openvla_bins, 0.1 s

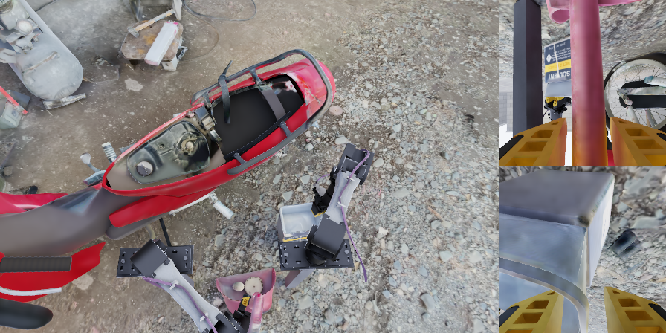R 308 211 1353, -27 74 62, 93 4 36, 30. L 11 509 1146, 29 -46 84, -93 -34 13, 32. Camera 1496, 1 -47 -88

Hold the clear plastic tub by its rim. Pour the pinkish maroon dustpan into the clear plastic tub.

128 128 128 128 129 128 0 129 129 128 127 129 127 0
